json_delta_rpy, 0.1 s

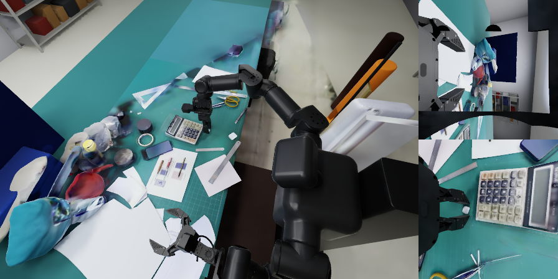R 457 -393 16, -13 0 -99, 4 -100 0, 37. L 485 233 212, 96 -14 -25, -15 -99 0, 108. Camera 250 319 1037, 15 -53 -84, -96 -28 1

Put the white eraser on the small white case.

{"right": {"position": {"x": 0.1, "y": 0.5, "z": -0.3}, "grip": 0.00}}
